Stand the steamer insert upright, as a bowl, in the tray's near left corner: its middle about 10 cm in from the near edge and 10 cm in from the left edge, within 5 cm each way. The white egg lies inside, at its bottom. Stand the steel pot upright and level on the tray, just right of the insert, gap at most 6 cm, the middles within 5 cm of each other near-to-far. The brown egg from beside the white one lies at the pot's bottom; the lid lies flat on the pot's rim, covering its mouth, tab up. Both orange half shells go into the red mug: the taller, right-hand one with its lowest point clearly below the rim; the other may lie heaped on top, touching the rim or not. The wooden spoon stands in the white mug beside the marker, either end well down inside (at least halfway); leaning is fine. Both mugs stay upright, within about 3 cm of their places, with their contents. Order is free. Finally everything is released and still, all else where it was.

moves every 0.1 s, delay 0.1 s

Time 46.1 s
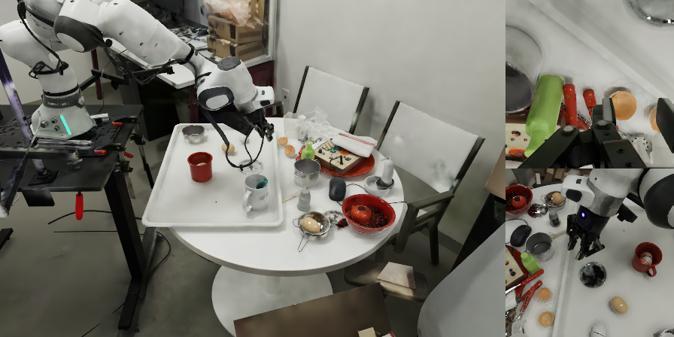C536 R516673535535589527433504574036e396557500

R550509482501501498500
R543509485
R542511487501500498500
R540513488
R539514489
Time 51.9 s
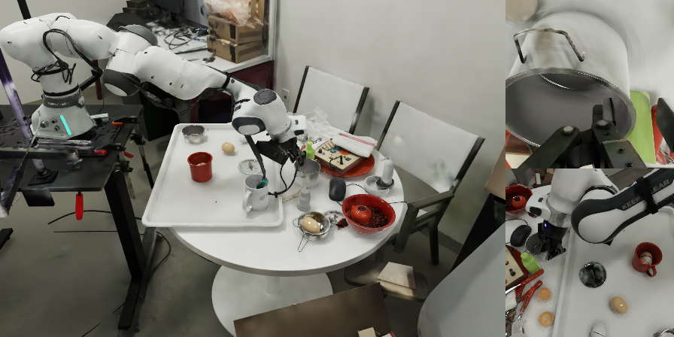C536 R544695528538589527434506575036e410595518

R505506496
R504505496
R504502497
R503500498
R502498499
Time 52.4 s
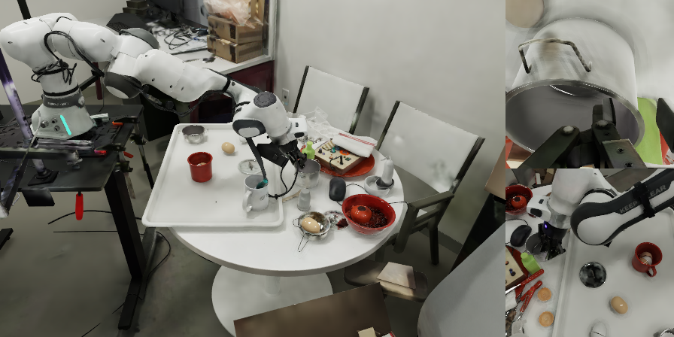C536 R545697527539588526434507575036e410598519

R501498500
R500498501
hold
hold
R500499501501500500464
R500499501501500500464
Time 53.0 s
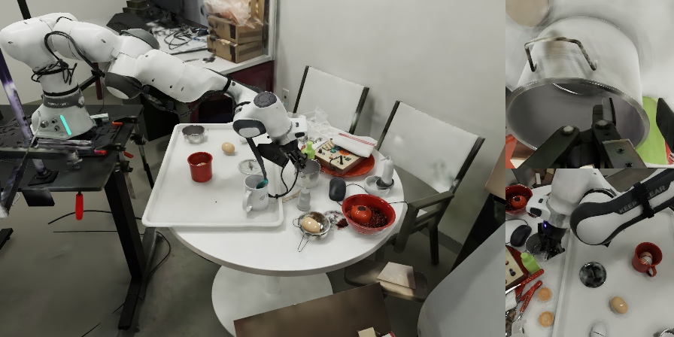C536 R545697527539588526435507575035e410598519

R500499501501500500467
R500499501501500500477
R500499501501500500487
R499500501501500500494
R499499501500500500494
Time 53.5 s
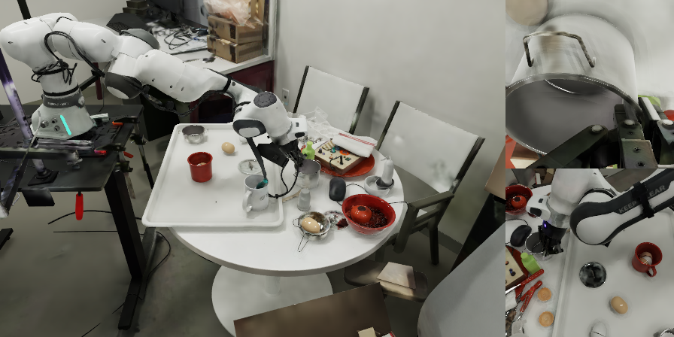C536 R545697527539588526435507575007e410598519

R499499501500500500494
hold
hold
hold
hold
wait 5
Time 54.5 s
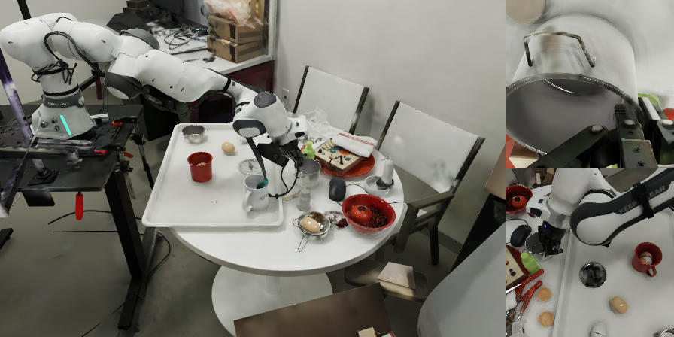C536 R545697527540588526435507576007e410598519

hold
hold
hold
hold
hold
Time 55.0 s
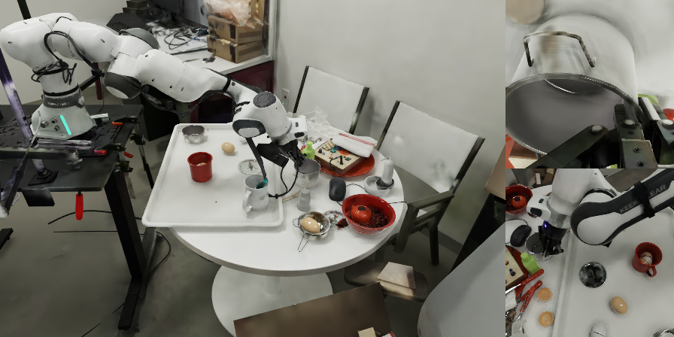C536 R545697527540588526435507575007e410598519

hold
hold
R501490499
R501480499
R497465500500506503494
R492454502501512506494
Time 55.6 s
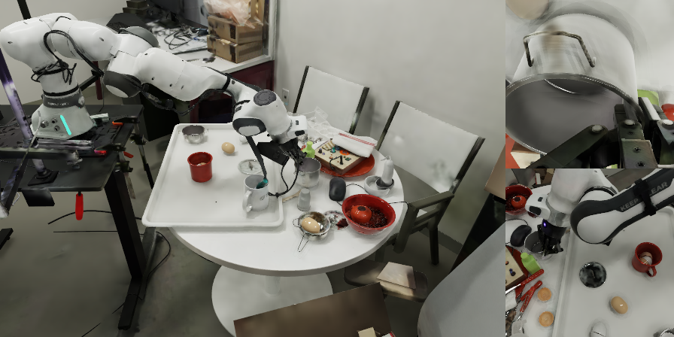C536 R545694527540588526435507576007e410594518

R480449505500518508494
R468449507499521510494
R455456510499524512494
R445463510499525512494
R441471510498526511494
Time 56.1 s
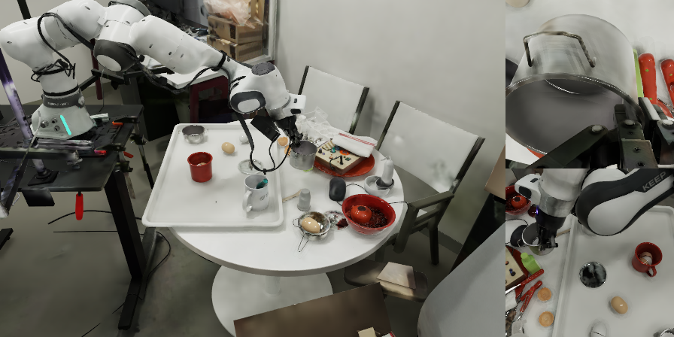C536 R541676531537591519454500589007e409573516

R441475510497526510494e482420527
R454482508497520507494e486440527
R457482510497520506494
R458481513498523506494
R468485511499518504494
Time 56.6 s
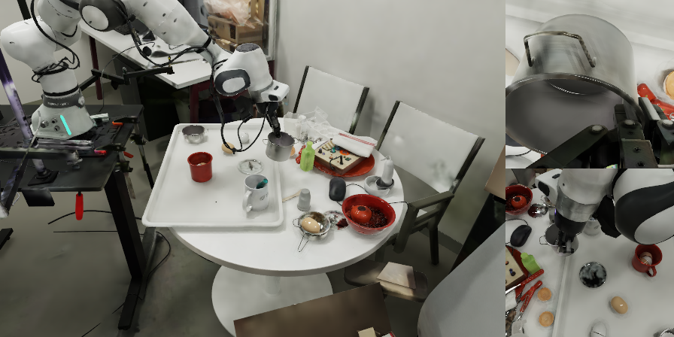C536 R522670534530595506483499599007e403549522

R467485514499519503494
R464485515498522503494
R459487517498525503494
R456486521497526503494
R456487522497527502494
